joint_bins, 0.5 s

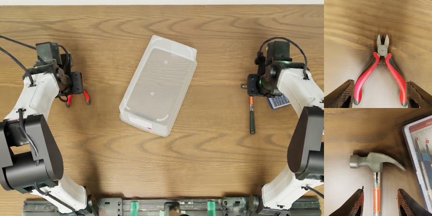R joints -5 107 69 -39 0 -3, 382 -289 47, 22 -2 -98, -5 -100 1, 35. L joints 11 104 68 -34 2 3, 388 329 66, 32 4 -95, 14 -99 0, 52. Camera 26 35 898, 32 -1 -95, -1 -100 0

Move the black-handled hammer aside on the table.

128 128 127 131 128 127 99 128 128 128 128 128 128 141
